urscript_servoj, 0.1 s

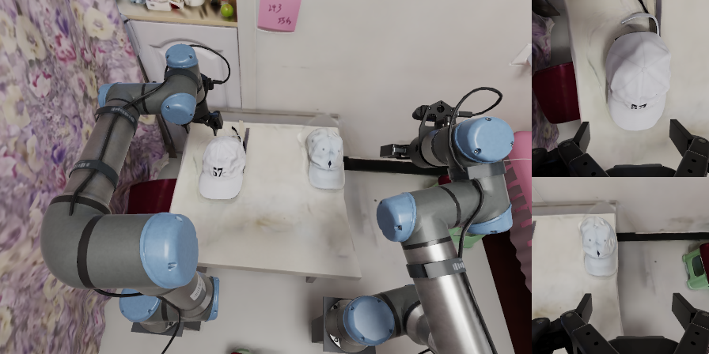R joints -72 -55 -111 -76 82 15, 381 -355 439, 49 1 -87, 1 -100 -1, 88. L joints -83 -92 -96 -80 90 7, 521 230 287, 3 0 -100, -2 -100 0, 88. Camera -93 -24 1082, 50 3 -86, 9 -100 2
servoj([-1.2515, -0.9532, -1.9417, -1.3182, 1.4336, 0.2591]) # right
rq_move(0) # right
servoj([-1.4548, -1.6070, -1.6779, -1.4017, 1.5706, 0.1168]) # left
rq_move(0) # left

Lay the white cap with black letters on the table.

servoj([-1.5137, -1.7297, -1.6544, -1.3328, 1.5758, 0.0584]) # left
